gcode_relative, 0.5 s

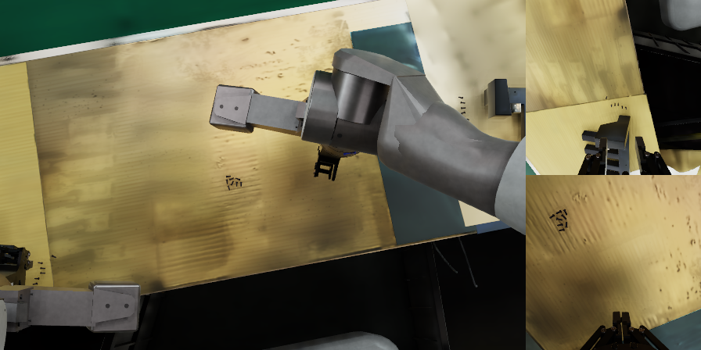R 481 -125 34, 6 -2 -100, 91 -42 6, 2. L 378 257 109, 16 5 -99, -96 23 -14, 34. Camera 298 -6 968, 17 -3 -98, -19 -98 0

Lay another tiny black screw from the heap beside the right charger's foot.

T1 G91 G1 X4.9 Y-133.0 Z-13.1 A-4.8 B-1.2 C9.6 S0.0
T2 G91 G1 X0.0 Y0.0 Z0.0 A0.0 B0.0 C0.0 S34.8
